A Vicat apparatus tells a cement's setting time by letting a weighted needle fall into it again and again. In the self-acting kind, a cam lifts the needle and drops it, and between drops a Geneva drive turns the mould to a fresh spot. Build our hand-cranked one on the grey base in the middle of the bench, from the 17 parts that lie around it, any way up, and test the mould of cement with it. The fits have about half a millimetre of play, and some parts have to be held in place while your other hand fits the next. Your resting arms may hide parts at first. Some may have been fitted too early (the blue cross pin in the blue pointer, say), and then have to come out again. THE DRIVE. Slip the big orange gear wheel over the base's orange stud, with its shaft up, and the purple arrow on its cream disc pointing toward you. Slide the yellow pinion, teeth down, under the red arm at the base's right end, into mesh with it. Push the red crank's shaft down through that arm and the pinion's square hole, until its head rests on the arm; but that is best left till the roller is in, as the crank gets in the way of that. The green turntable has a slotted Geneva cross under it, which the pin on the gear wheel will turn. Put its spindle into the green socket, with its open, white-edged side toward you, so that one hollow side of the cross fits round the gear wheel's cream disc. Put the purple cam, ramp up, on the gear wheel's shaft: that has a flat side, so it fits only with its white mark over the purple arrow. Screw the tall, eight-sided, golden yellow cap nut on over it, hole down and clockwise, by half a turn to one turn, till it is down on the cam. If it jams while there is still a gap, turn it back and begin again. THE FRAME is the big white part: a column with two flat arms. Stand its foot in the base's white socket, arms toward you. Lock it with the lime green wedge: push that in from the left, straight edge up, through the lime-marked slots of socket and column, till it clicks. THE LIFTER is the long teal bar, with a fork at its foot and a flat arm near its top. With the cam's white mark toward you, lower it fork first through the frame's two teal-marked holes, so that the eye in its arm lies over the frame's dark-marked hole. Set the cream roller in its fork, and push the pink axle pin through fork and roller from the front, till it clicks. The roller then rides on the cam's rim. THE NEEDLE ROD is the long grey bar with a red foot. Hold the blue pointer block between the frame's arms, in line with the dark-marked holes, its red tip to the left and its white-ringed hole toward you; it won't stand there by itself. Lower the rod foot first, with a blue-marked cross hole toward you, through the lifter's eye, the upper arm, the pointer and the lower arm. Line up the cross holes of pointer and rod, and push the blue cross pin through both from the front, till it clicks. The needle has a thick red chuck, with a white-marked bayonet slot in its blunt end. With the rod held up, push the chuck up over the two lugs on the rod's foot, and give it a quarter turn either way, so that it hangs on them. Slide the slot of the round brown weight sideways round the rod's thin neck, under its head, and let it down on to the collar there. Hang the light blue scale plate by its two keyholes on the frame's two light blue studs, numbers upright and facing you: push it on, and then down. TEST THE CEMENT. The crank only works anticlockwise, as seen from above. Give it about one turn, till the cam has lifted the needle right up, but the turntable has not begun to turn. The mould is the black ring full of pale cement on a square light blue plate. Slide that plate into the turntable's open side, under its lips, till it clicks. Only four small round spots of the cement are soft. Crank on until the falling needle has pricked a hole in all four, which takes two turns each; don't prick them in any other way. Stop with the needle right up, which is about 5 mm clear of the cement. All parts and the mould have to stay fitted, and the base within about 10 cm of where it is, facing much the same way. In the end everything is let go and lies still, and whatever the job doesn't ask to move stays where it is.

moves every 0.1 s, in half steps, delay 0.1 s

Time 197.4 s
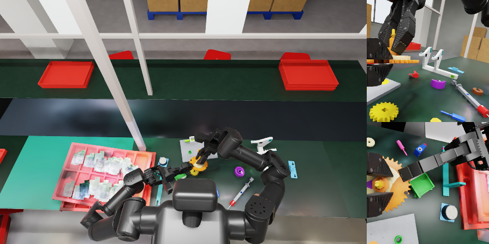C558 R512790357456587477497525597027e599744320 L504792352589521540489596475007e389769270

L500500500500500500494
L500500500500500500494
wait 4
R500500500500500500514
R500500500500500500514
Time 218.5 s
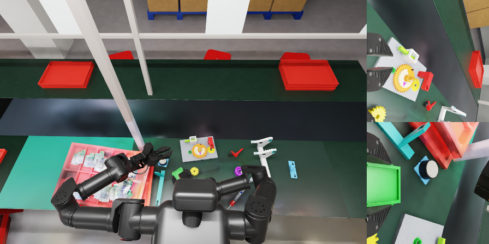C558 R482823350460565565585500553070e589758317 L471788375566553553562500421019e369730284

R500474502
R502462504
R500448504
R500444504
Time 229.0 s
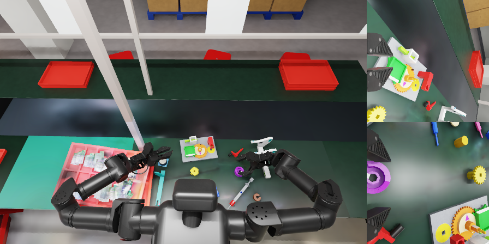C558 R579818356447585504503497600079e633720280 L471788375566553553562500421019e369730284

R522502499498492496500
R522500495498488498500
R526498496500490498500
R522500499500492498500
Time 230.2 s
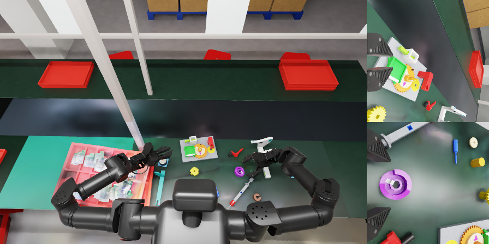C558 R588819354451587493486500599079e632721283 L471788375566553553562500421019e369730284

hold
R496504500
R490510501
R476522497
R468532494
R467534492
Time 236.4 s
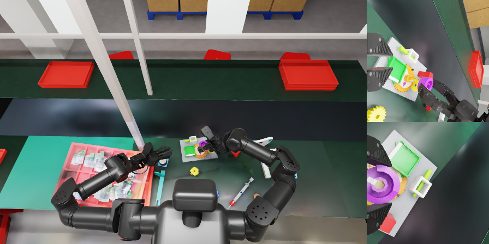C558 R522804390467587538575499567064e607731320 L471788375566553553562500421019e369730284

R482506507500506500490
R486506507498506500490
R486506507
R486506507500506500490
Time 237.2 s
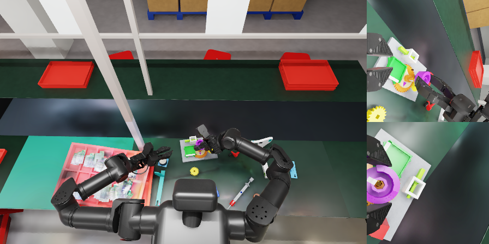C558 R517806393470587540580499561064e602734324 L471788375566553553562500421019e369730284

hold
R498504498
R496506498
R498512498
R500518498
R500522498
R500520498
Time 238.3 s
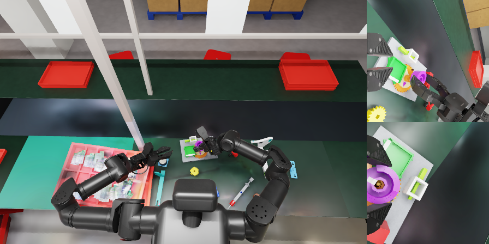C558 R517810393470587540580499560064e601736323 L471788375566553553562500421019e369730284

R500510498
R500504498
hold
hold
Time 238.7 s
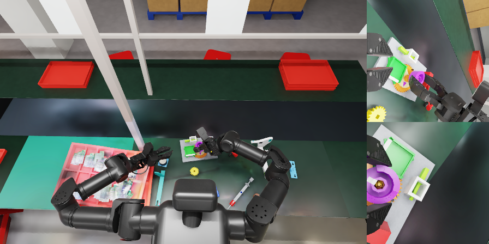C558 R517812393470587540580499560064e601737323 L471788375566553553562500421019e369730284

R500508498
R500514498
R500518498
R500518500
R500516500
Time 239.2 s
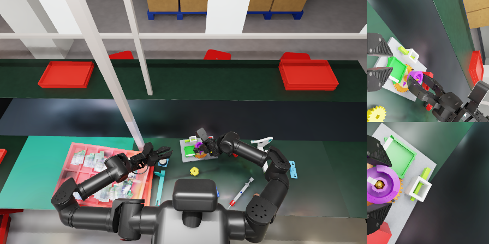C558 R517814393470587540580499561064e601738323 L471788375566553553562500421019e369730284

R500516500
R500510500
R500510500
R500512500
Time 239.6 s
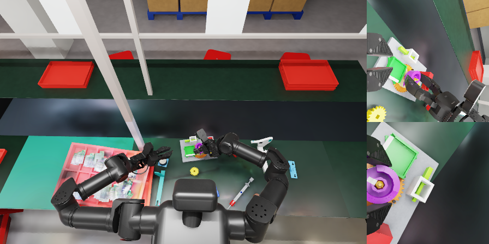C558 R517817393470587540580499561064e600739323 L471788375566553553562500421019e369730284

R500510500
R500504500
hold
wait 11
R500502500500500498514
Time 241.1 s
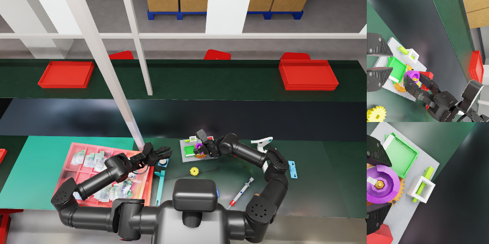C558 R517818393470587540580499561064e600739322 L471788375566553553562500421019e369730284

R500502500500500498510
R500502498500500500508
hold
hold
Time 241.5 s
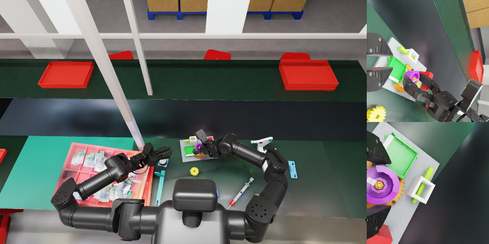C558 R517818393471587540580499561073e600739323 L471788375566553553562500421019e369730284

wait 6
R504492498
R506484494
R513460483
R516442473500498498500
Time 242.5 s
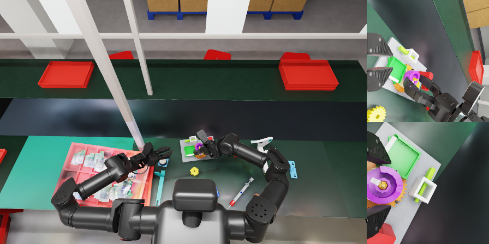C558 R518816391471587540579499561073e602738322 L471788375566553553562500421019e369730284

R513446457498486492494
R509458445495476488494
R504474460495480490495
R504478458495480488491
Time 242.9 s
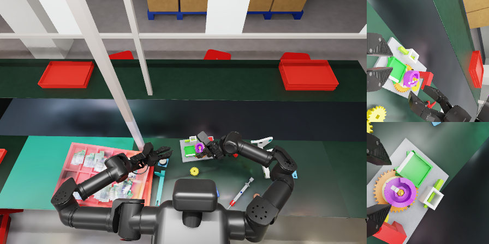C558 R521808381472590534572497569069e605733321 L471788375566553553562500421019e369730284

R504478440493474484492
R500480458495480490494
R500488458495480490491
R502494438493474486493
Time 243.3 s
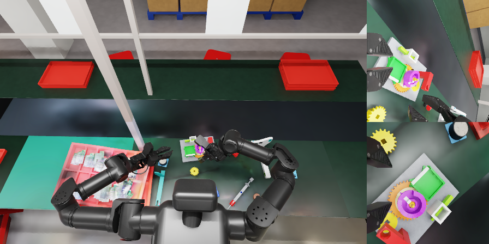C558 R522805373475593527562494578061e605729323 L471788375566553553562500421019e369730284

R497494452493480490495
R499500454493480490491
R502506440493476486492
R499504446495480488494
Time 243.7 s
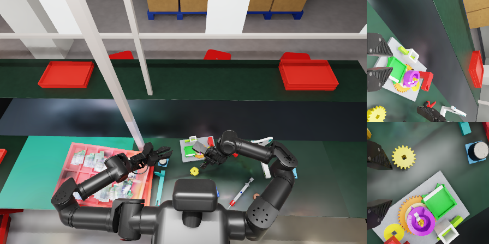C558 R523805362480596518549494587054e604727324 L471788375566553553562500421019e369730284

R499510448495480490491e489476513
R500516438493476488492e485472517
R503516446493478488494
R503518444493478488500
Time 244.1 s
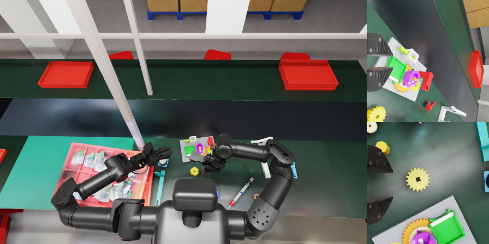C558 R523807349486598511534494594043e601723327 L471788375566553553562500421019e369730284

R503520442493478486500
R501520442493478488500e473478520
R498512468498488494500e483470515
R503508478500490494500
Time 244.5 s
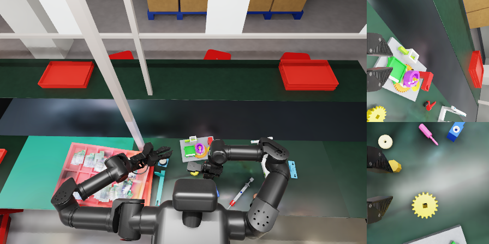C558 R523811337493600504519497598041e597722330 L471788375566553553562500421019e369730284

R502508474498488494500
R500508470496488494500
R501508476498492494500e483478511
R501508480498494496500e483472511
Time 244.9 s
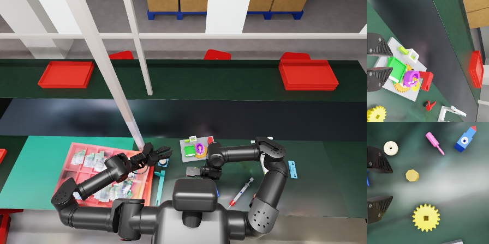C558 R524813332497600502512498599041e594719332 L471788375566553553562500421019e369730284

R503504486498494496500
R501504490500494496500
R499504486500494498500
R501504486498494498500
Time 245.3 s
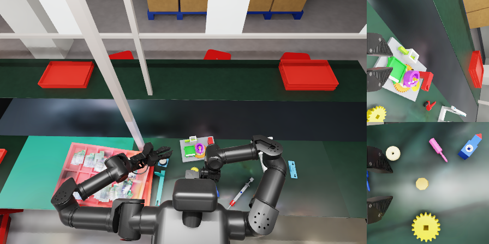C558 R524815329499600501508499600041e591716334 L471788375566553553562500421019e369730284

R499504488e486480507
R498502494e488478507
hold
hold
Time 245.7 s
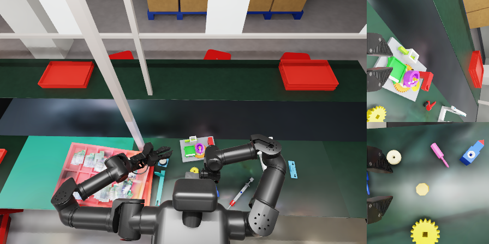C558 R524815327500600500506500600041e590714334 L471788375566553553562500421019e369730284

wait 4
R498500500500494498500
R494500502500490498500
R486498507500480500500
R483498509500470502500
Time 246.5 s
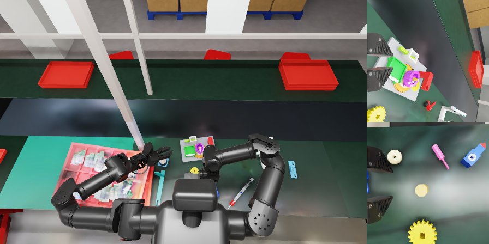C558 R524815327501600500502500600041e588714335 L471788375566553553562500421019e369730284

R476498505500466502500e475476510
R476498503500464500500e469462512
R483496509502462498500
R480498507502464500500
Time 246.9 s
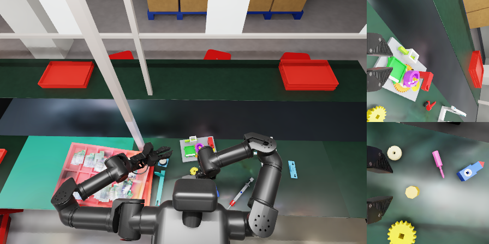C558 R519815329500600499475501597041e583710337 L471788375566553553562500421019e369730284

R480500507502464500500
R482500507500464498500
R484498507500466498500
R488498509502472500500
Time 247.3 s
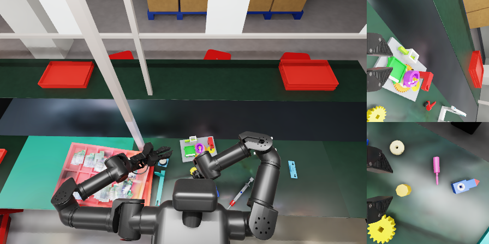C558 R514815330500600500450500587041e579704338 L471788375566553553562500421019e369730284

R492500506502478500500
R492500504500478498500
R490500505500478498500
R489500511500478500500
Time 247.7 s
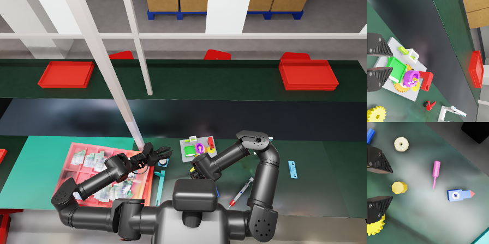C558 R511815331500600500435500576041e576699338 L471788375566553553562500421019e369730284

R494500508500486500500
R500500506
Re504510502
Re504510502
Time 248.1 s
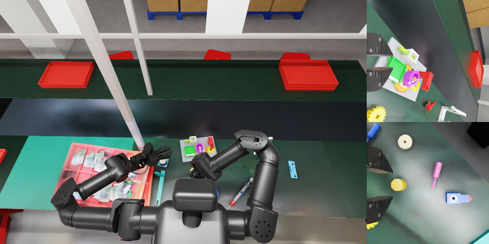C558 R510815332500600500429500570041e575696337 L471788375566553553562500421019e369730284

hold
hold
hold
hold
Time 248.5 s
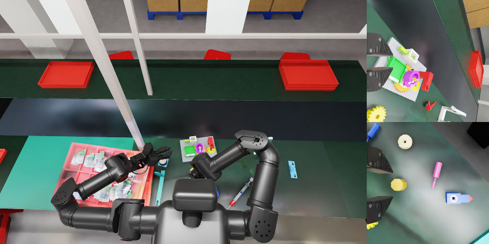C558 R510815332500600500429500570041e575697338 L471788375566553553562500421019e369730284

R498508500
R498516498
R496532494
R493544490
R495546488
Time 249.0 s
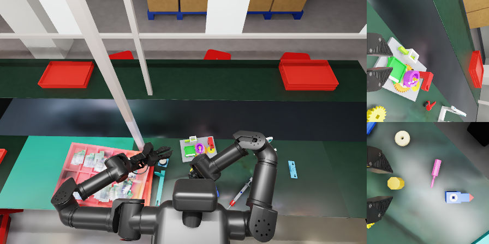C558 R509818332500600500429500570041e574699338 L471788375566553553562500421019e369730284

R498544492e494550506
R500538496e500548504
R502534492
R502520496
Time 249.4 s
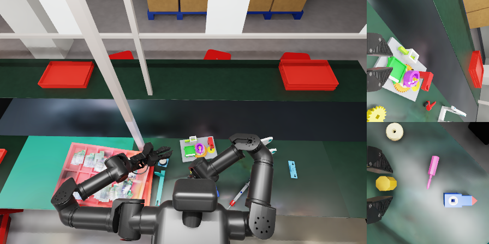C558 R508827330500600500429500570041e572708340 L471788375566553553562500421019e369730284

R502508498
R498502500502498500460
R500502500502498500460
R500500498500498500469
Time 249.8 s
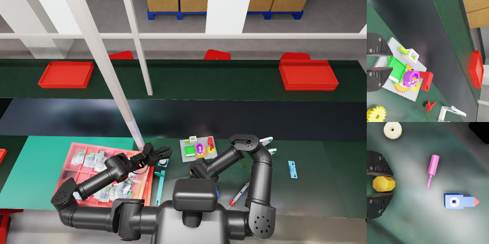C558 R509828330500600501429500570028e572710340 L471788375566553553562500421019e369730284

R502500498498500498475
R502500500500500498475
R500500500500500500475
R500496500
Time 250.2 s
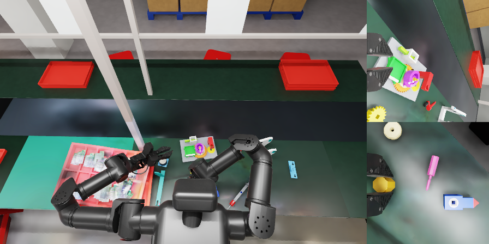C558 R509828330501600500429500570025e572710340 L471788375566553553562500421019e369730284

R500490500
R500474500
R498460500e518492497
R496450504e522486495
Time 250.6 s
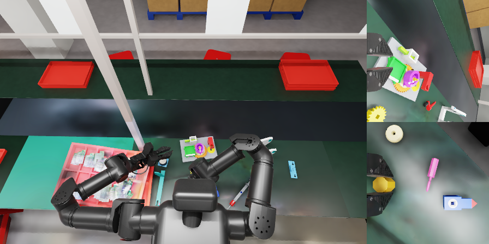C558 R509825330501600500429501570025e573708339 L471788375566553553562500421019e369730284

R494446500
R496464502
R496486504
hold
